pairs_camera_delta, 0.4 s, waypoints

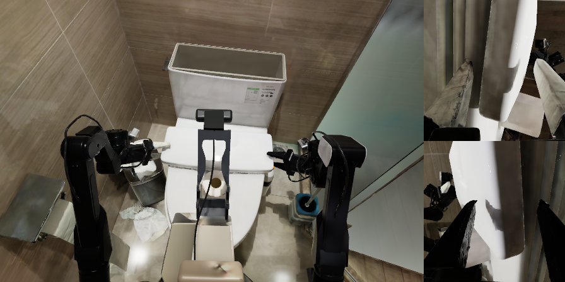R 223 68 965, -80 -15 58, 37 63 68, 57. L -178 35 972, 86 -12 49, 34 -59 -73, 58. Camera 864, 1 -55 -83

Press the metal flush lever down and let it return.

R: position x=+0 y=+0 z=+0 grip=+1 | L: position x=-9 y=+0 z=-2 rotation rx=+0.2 ry=-0.7 rz=-0.1 grip=+1
